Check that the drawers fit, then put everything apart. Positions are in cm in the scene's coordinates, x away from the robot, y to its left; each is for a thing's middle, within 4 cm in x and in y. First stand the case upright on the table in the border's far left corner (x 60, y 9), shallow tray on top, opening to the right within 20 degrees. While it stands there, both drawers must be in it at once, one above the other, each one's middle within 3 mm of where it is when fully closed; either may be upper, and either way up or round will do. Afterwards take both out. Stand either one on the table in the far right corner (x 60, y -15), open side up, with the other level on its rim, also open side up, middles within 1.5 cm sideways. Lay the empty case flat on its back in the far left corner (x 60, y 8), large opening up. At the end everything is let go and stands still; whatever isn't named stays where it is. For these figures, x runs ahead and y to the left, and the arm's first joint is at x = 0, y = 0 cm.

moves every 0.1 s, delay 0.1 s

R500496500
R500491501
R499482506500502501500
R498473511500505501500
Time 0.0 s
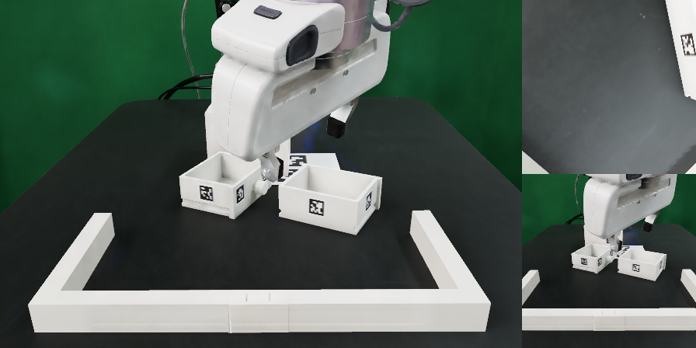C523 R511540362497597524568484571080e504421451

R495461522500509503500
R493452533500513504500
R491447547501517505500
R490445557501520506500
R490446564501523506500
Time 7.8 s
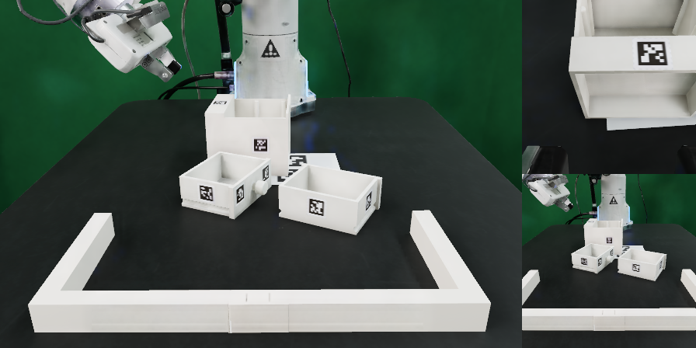C523 R466539447571571495492500400036e487404489

R500502501
hold
hold
R501500498
R501500498
hold
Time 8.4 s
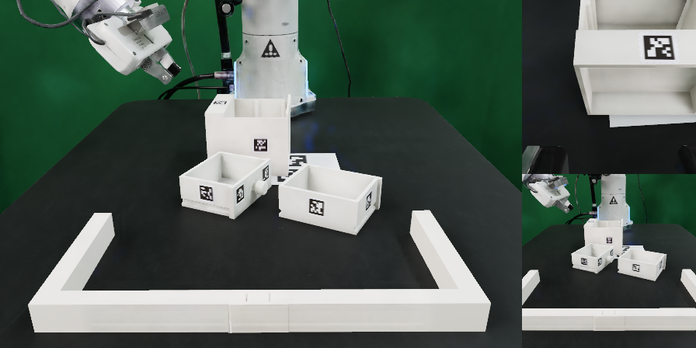C523 R466540448571571495493500400036e486404488

hold
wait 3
R502501501
R504503502
R509508505
R513513508
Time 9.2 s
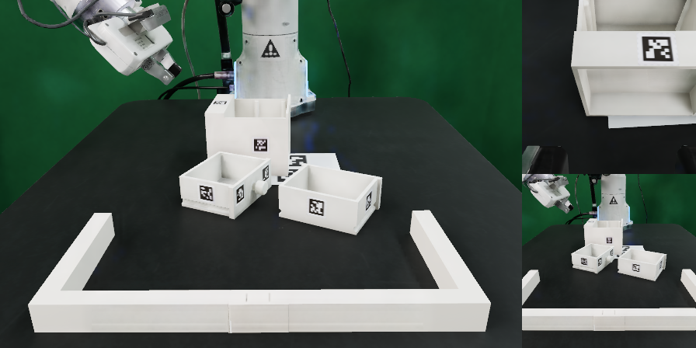C523 R467540448570571495492500400036e486404487

R519519511
R524524513
R526526513
R528527512
R526526508
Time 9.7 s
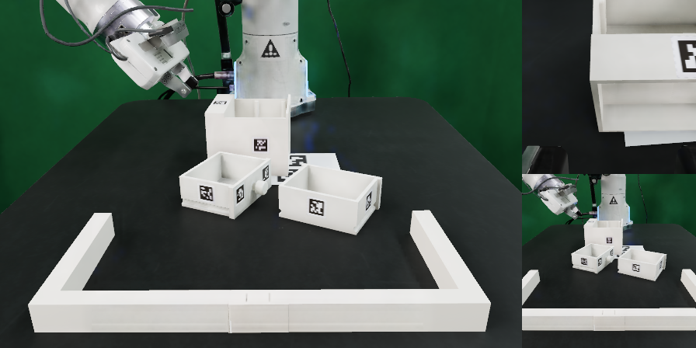C523 R474548452570571494491500400036e486405484

R524523505
R517517503
R514514501
R512511500
R512510500
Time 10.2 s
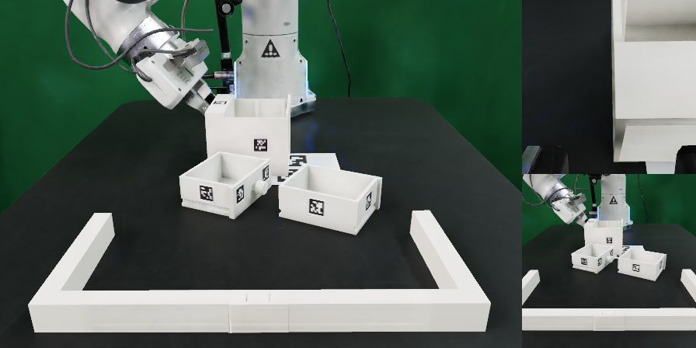C523 R480555453570571494491500400036e484408477

R511509500
R511508500
R511507500
R510507500
R510506500
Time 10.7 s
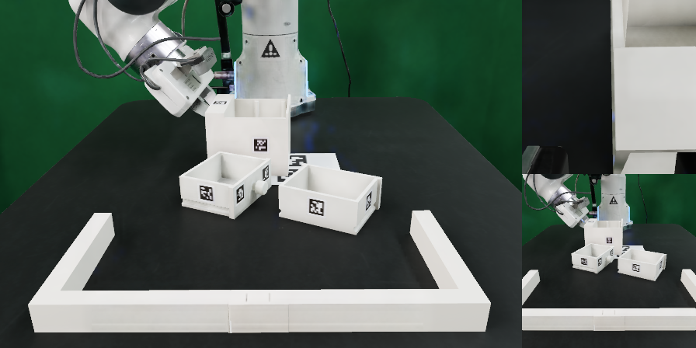C523 R483557453570571494491501400036e484409474

R509505500
R507504501
R506503501
R505502501
R505501500
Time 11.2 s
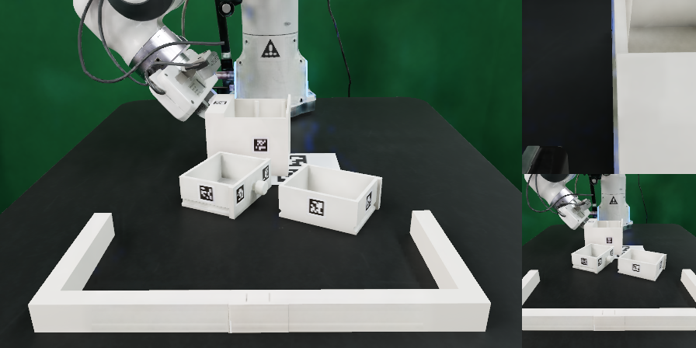C523 R484558453570571495492501400036e484410473

R505500500
R505500500
R504500500
R502500500
hold
hold
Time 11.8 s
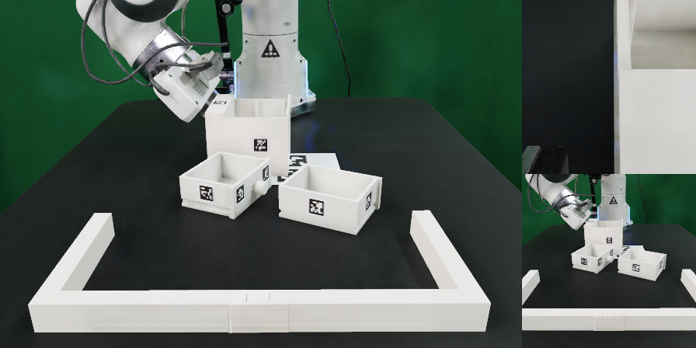C523 R485558453570571495493500400036e484410472

hold
hold
R499500501499501500464
R499500501499501500464
R499499501500500500479
hold
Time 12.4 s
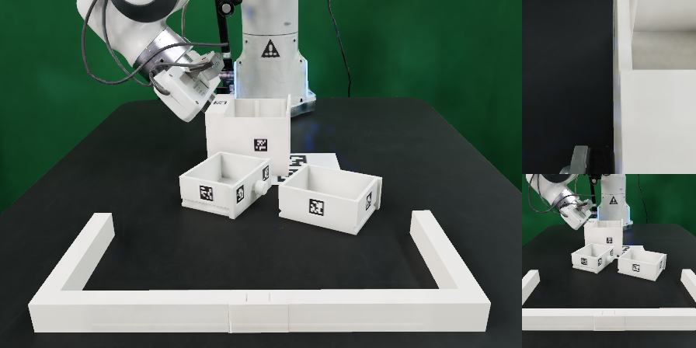C523 R485559453570571495493500400004e484410472

hold
hold
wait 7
R501496500
R501493500
R502486497500498501497
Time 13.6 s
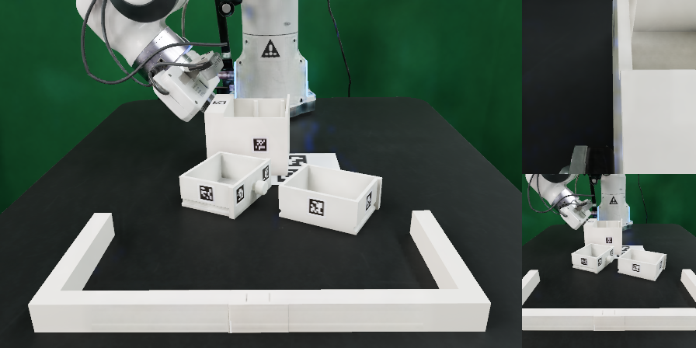C523 R485558453570571496494500400004e485409474

R503479494500497502497
R505469489499493504497
R508461484499490506497
R513457478498485508497
R517455474497482509497
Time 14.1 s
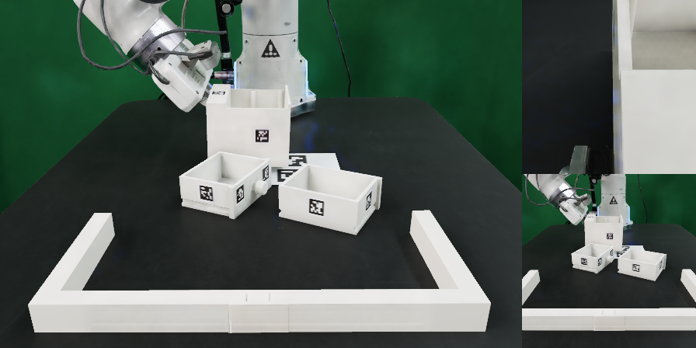C523 R484552451566575504504502400004e489406481

R520457472497479510497
R521459472497478510497
R520463472496478510497
R519465472496478509497
R517468470495477509497
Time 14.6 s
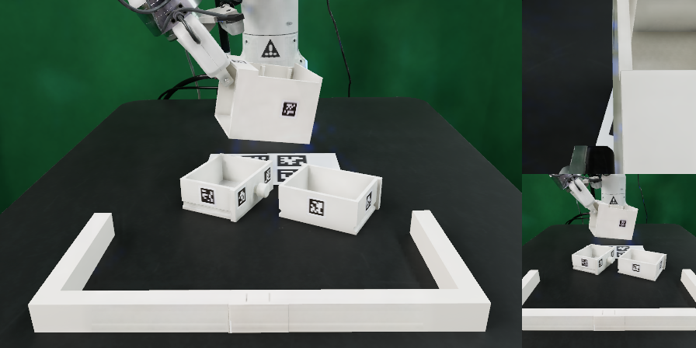C523 R489538441549585519535501406004e498401495

R516470468495477509497
R516472467495477508497
R516473467495476508497
R516475467495476507497
R516475467494476507497
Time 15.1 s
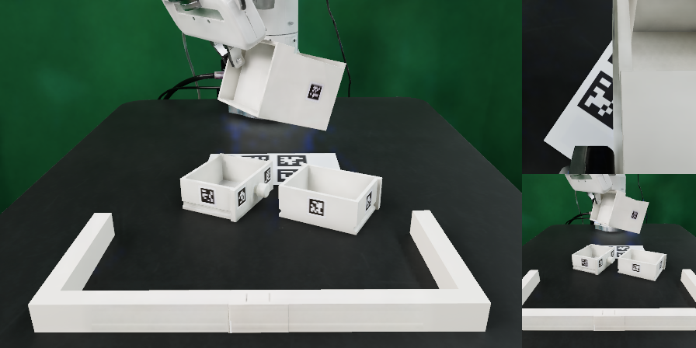C523 R492531431533591524559500419004e502400500

R517476467493476507497
R517477467493476506497
R517479467492475505497
R516480467491474505497
R516482466490474504497
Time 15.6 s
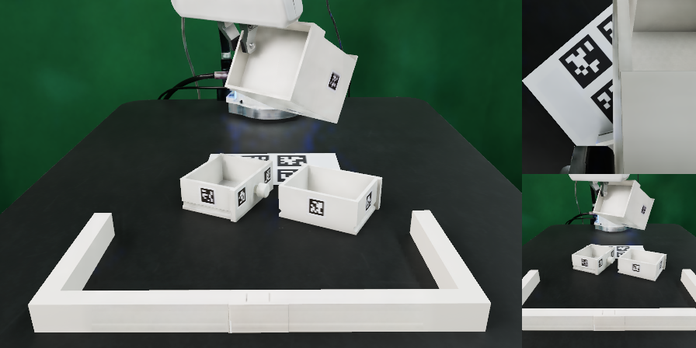C523 R496524420514596523581502442004e504400501

R516483466489474504497
R517484466489474503497
R517484466489474503497
R518485466489474503497
R518487466489474502497
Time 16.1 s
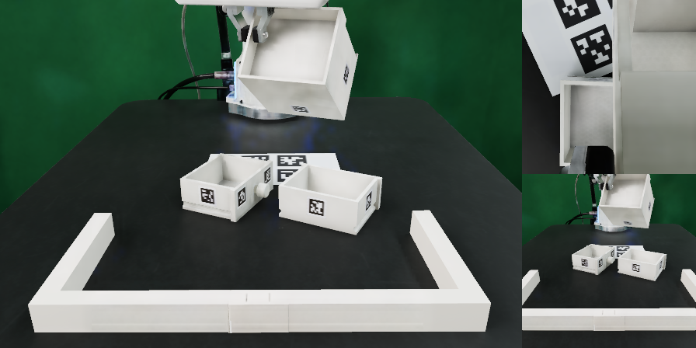C523 R499520409503599511595501469004e505400501

R518488466489474501497
R518490466490474501497
R518492465490474500497
R518494464490474500497
R519497463490473499497
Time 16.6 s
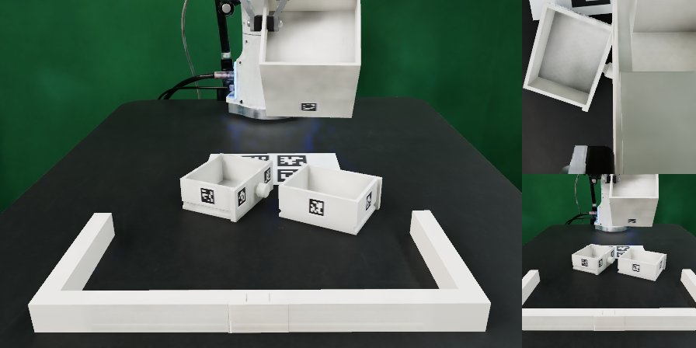C523 R503516401499600497600501496004e506400500

R519500462490473499497
R519502461490474497497
R519503461490475496497
R519504461491475495497
R519504461491475494497
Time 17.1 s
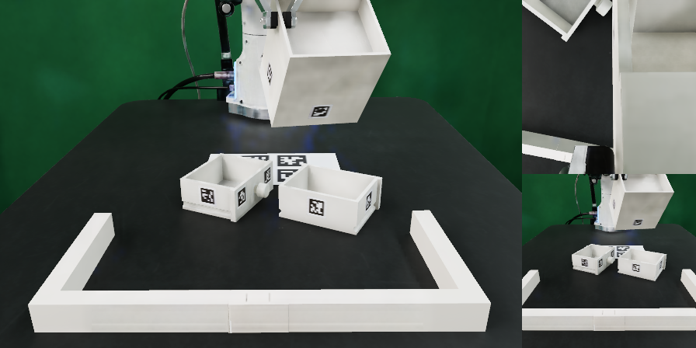C523 R507515391502598483596503528004e505401496

R520505460491476493497
R520506460491476492497
R520508460491476492497
R520509459492476492497
R520510459492476491497
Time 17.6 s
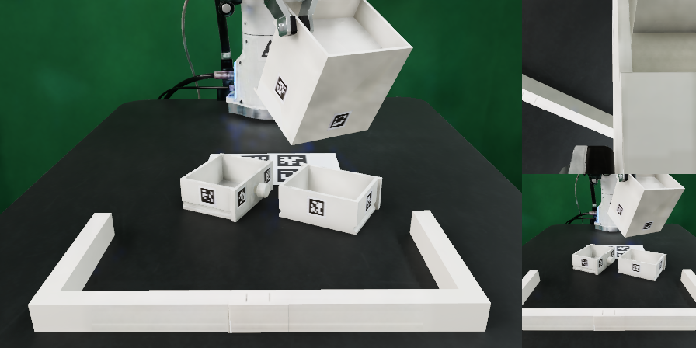C523 R511516381516595474583502556004e505402488

R521511458492476491497
R522512459492476490497
R524513459493476489497
R524514459494475488497
R523514459494475487497
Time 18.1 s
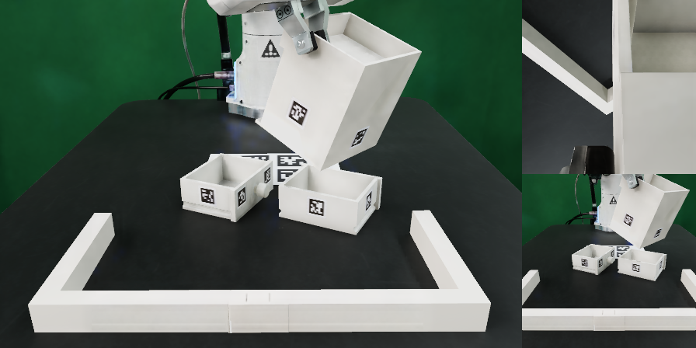C523 R516519370534590473559502581004e505406476

R521516458494476486497
R521517458494476486497
R522520458495476485497
R523522458495476484497
R523525458496477484497
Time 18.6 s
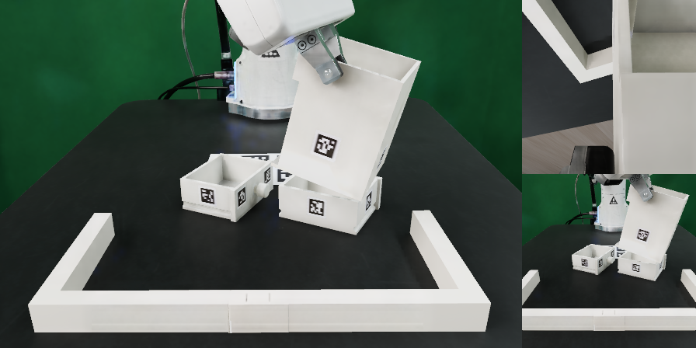C523 R520524360552583482531500595004e502413462

R523526457496477483497
R523529459497479484497
R523531462498480485497
R522532467498484488497
R520531473499487490497
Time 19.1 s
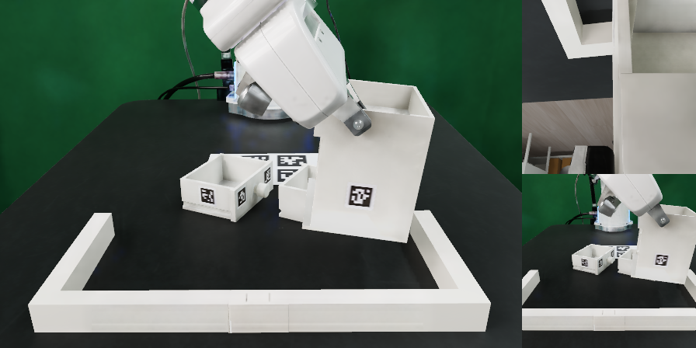C523 R524533351566575494510500599004e499422450

R517523480499490493497
R516520485500493494497
R514516489500495495497
R514515491500496496497
R512511493499496496497
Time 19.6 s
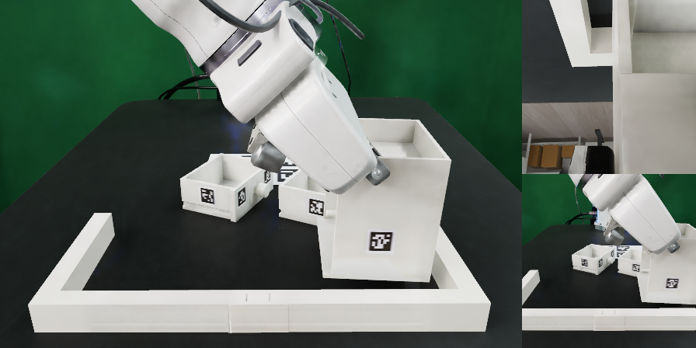C523 R526540348569573498504499600004e497430443

R512511493499496497497
R512511493499497497497
R512512493500497497497
R512513493500498497497
R512513493499498497497
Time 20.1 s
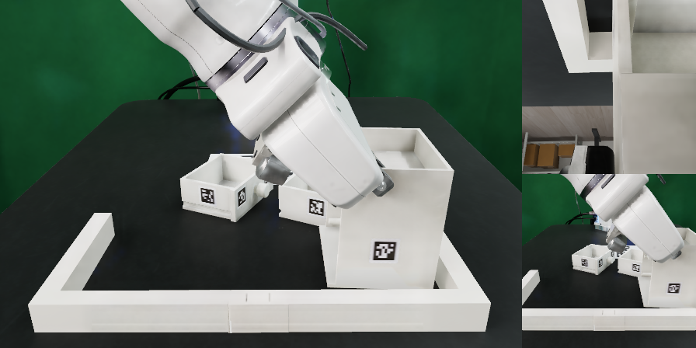C523 R527543348569572499503499600004e497431442

R512512492499498497497
R512511492499498497497
R511509492499498497497
R510507492499498498497
R510506492499498498497
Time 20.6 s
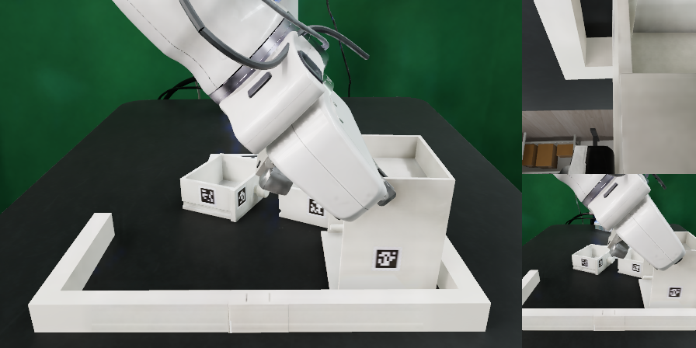C523 R528544348569572499503499600004e497433441

R510506492499498498497
R510506492499498498497
R509506494
R507505495
R504503497
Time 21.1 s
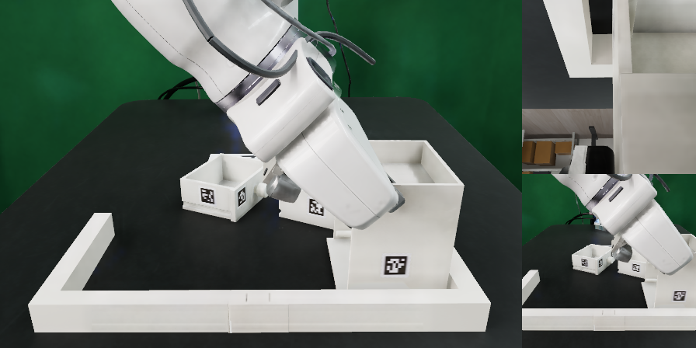C523 R530545346570571499501500600004e497434440

R502501499
R501501502
R501501502
R501501502
R501501502
R501501502
R501501502
R501501502
R501501502
R501501502
